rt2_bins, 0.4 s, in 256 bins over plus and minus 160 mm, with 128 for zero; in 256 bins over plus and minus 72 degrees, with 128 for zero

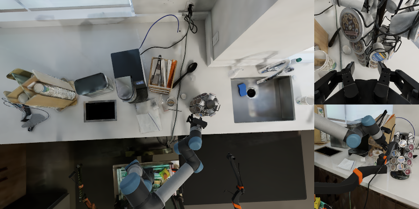R 505 -427 219, 54 -26 -80, -44 -90 -1, 56. Camera 547 -138 1470, 6 0 -100, -7 -100 0

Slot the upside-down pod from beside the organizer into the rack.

0 124 130 133 128 128 128 87
